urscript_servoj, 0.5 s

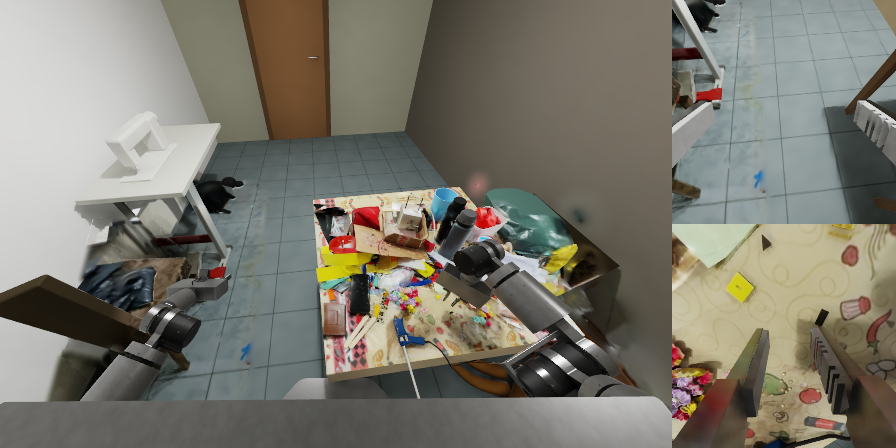R joints 132 -87 57 55 24 -91 -114, 441 -405 54, 0 1 -100, -66 -75 -1, 23. L joints -81 -92 106 -99 23 43 -25, 517 427 97, 76 1 -65, 1 -100 0, 78. Torso joints 56. Base. Camera 85 -3 819, 69 0 -72, -1 -100 0
servoj([2.2981, -1.5187, 1.0028, 0.9563, 0.4128, -1.5798, -1.9978]) # right
rq_move(179) # right
servoj([-1.4062, -1.5993, 1.8549, -1.7196, 0.3994, 0.7490, -0.4295]) # left
rq_move(1) # left
set_torso([0.056])
set_base([0.000, 0.000, 0.0000])

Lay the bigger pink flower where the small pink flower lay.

servoj([2.3367, -1.4414, 1.1891, 0.8493, 0.3576, -1.5570, -1.5462]) # right
rq_move(134) # right
set_base([0.000, 0.000, -0.0004])
